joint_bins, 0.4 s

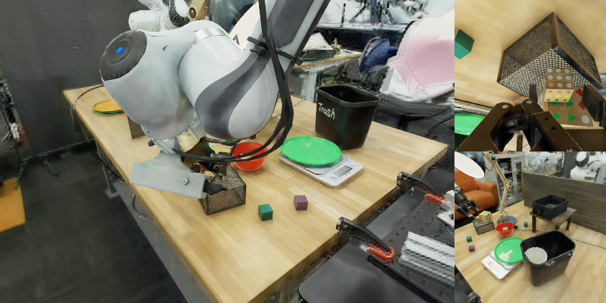R joints 49 30 -4 -119 -41 130 134, 455 296 97, 27 -49 -83, 86 50 -2, 53. Camera 29 567 434, 69 -53 -49, -61 -79 -2

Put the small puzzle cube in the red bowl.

128 131 126 128 126 132 130 154
